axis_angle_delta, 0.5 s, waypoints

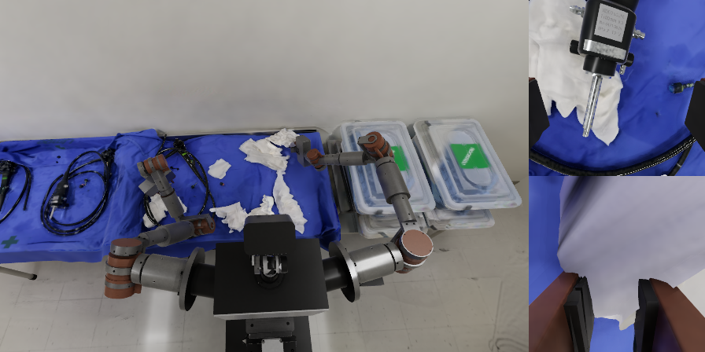R 715 -194 84, 82 28 -50, 49 11 86, 16. L 452 465 144, 24 3 -97, 66 -74 14, 72. Camera -174 22 1321, 49 -3 -87, -5 -100 0

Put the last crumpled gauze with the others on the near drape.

right position: -0.4 0.0 0.3; rotation: 0.69 0.18 -0.70 0.1; gripper: 0.0
left position: -0.1 -0.2 -0.1; rotation: -0.22 0.78 -0.58 0.1
